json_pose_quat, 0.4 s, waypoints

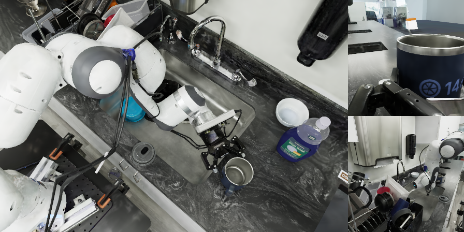R 471 -396 57, -38 -93 -4, -93 38 -1, 86. Camera 176 -387 899, 34 29 -89, 64 -77 0
{"arm": {"position": [0.471, -0.396, 0.057], "rotation": [0.574, 0.400, -0.599, 0.389], "gripper": 0.086}}

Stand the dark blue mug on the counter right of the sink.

{"arm": {"position": [0.470, -0.401, 0.048], "rotation": [0.585, 0.397, -0.588, 0.393], "gripper": 0.046}}
